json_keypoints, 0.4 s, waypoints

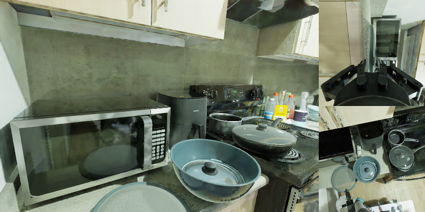R 365 351 10, 99 11 0, 0 0 100, 40. Camera 171 486 407, 88 -44 -21, -44 -90 3
{"arm": {"points": [245.5, 338.8, 10.8, 364.7, 351.5, -19.8, 364.9, 351.5, 40.7]}}

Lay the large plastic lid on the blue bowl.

{"arm": {"points": [245.5, 338.7, 11.4, 364.8, 351.4, 0.8, 364.9, 351.5, 21.2]}}
